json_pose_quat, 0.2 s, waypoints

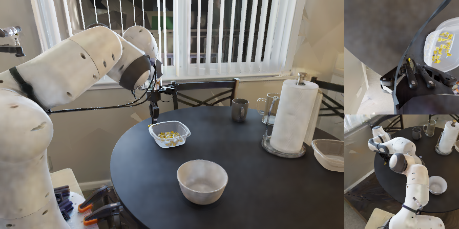R 568 439 37, -9 -18 -98, -28 -94 20, 14. Camera 46 -503 541, 51 76 -39, 83 -56 0
{"arm": {"position": [0.568, 0.439, 0.037], "rotation": [0.098, 0.984, -0.147, -0.029], "gripper": 0.014}}

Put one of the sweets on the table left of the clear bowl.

{"arm": {"position": [0.578, 0.442, 0.023], "rotation": [0.096, 0.984, -0.148, -0.017], "gripper": 0.000}}
